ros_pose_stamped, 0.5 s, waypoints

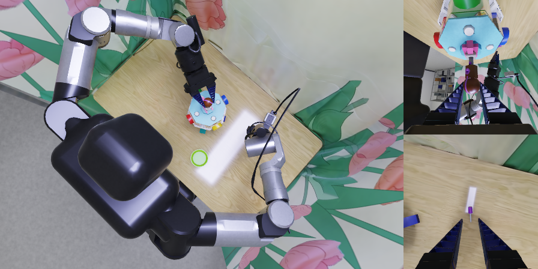R 456 -242 61, 38 10 -92, 28 -96 1, 39. L 360 -5 249, -25 -70 -67, 94 -35 1, 38. Camera 157 -153 1235, 9 8 -99, 68 -73 0
right_pose: {position: {x: 0.4556, y: -0.2425, z: 0.0607}, orientation: {x: -0.969, y: -0.140, z: -0.200, w: 0.024}}
right_gripper: {position: 0.0391}
left_pose: {position: {x: 0.3595, y: -0.0046, z: 0.2492}, orientation: {x: 0.751, y: 0.521, z: -0.331, w: 0.236}}
left_gripper: {position: 0.0375}

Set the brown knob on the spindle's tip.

right_pose: {position: {x: 0.4561, y: -0.2423, z: 0.0610}, orientation: {x: -0.970, y: -0.136, z: -0.199, w: 0.023}}
right_gripper: {position: 0.0383}
left_pose: {position: {x: 0.3589, y: -0.0051, z: 0.2418}, orientation: {x: 0.751, y: 0.519, z: -0.331, w: 0.237}}
left_gripper: {position: 0.0000}
